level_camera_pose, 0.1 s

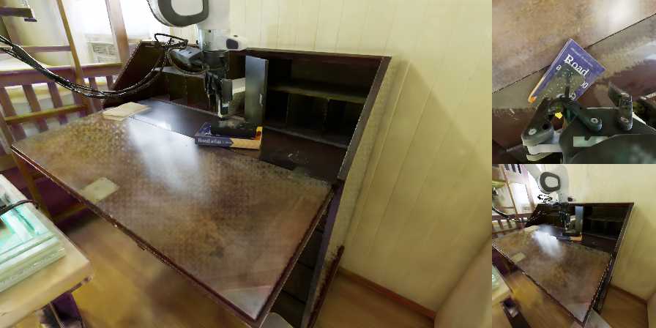R -79 210 726, 2 100 7, -52 -5 85, 76. Camera 289, 1 48 88, 100 -2 0
R480552432502600507448495585076

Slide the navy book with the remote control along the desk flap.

R483555436505599511421497561080
